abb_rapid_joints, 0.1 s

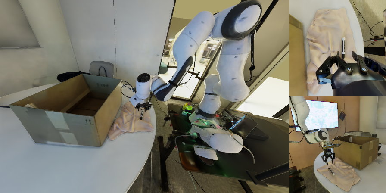R joints 9 19 -1 -135 -34 145 -55, 481 16 93, -4 -33 -94, -100 -1 4, 54. Camera 454 536 553, 4 -85 -53, -98 -13 14
MoveAbsJ [8.6,19.4,-1.1,-134.7,-33.5,144.8,-54.8], vmax, fine, tool0;
g_MoveTo 53.9;

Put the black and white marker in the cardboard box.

MoveAbsJ [10.0,21.4,-2.7,-134.3,-37.3,147.5,-50.4], vmax, fine, tool0;
g_MoveTo 54.1;
